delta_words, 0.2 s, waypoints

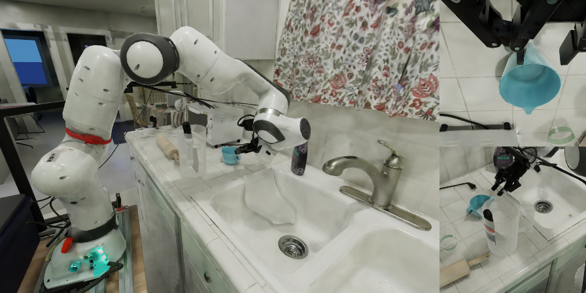R 96 365 837, -49 53 69, -83 -4 -56, 45. Camera 658, 0 38 93, 100 0 0

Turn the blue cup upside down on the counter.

R right 10 down 25 away 6 tipaway 6 ccw 4 tipleft 2 close 1
